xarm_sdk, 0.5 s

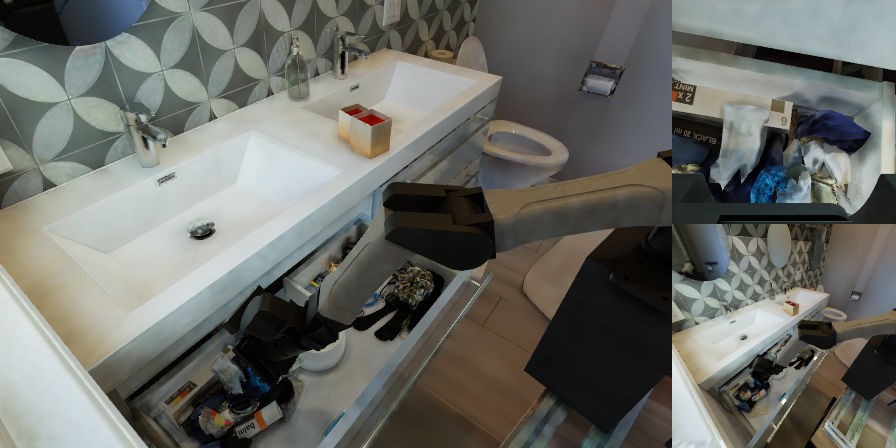R 404 386 -199, 59 26 -76, 39 -92 -2, 45. Camera -7 565 535, 58 -50 -64, -65 -76 0
arm.set_servo_cartesian([404.0, 385.7, -198.7, -178.8, -40.1, 21.9])
arm.set_gripper_position(519)

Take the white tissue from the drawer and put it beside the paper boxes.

arm.set_servo_cartesian([397.0, 377.8, -207.2, -179.8, -38.6, 22.6])
arm.set_gripper_position(514)
